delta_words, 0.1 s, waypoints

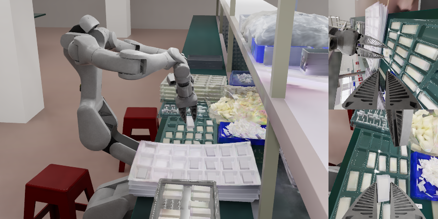R 126 697 1767, 16 90 40, 98 -18 2, 34. L 153 643 1877, 25 48 -84, -13 88 46, 17. Camera 808, 0 34 94, 100 0 0

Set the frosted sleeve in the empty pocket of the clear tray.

R left 20 up 10 away 30 tipnear 7 cw 3 tipright 1 close 10 L up 10 away 40 tipaway 0 open 6
